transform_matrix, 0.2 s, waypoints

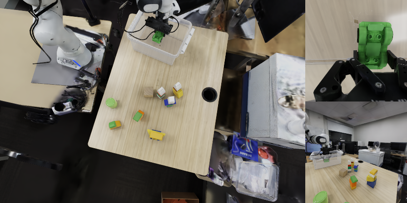R 502 182 34, -3 1 -100, -95 30 4, 61. Camera 531 -458 876, -3 22 -98, 99 12 0
matrix: -0.303 -0.952 -0.033 0.502 -0.953 0.303 0.013 0.182 -0.002 0.036 -0.999 0.034; gripper: 0.061

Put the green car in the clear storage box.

matrix: -0.297 -0.955 -0.005 0.510 -0.955 0.297 -0.009 0.173 0.010 0.002 -1.000 0.030; gripper: 0.021
